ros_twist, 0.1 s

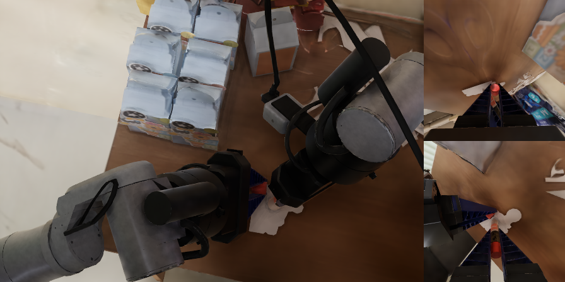R 349 -58 40, -18 32 -93, 67 -65 -36, 18. L 361 -21 18, 41 -42 -81, 91 14 38, 18. Camera 147 5 949, 28 6 -96, 20 -98 0

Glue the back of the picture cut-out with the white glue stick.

right_twist: {linear: {x: 0.027, y: -0.007, z: 0.000}, angular: {x: 0.00, y: 0.00, z: 0.00}}
right_gripper: {position: 0.000}
left_twist: {linear: {x: 0.000, y: 0.000, z: 0.000}, angular: {x: 0.00, y: 0.00, z: 0.00}}
left_gripper: {position: 0.000}
